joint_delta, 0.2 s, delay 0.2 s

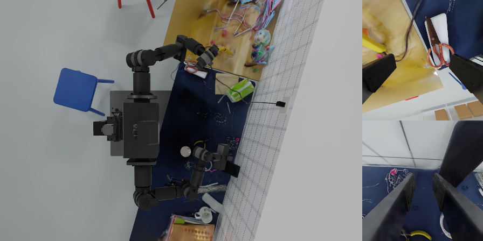R joints 160 -90 17 82 34 -101 -98, 522 -197 127, 53 -13 -84, -22 -97 0, 26. L joints -127 -69 117 -113 -50 137 -6, 361 419 128, -8 2 -100, -68 -73 4, 86. Camera 176 91 1990, 2 -3 -100, 100 -1 2

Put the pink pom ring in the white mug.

R472455405378424713463498
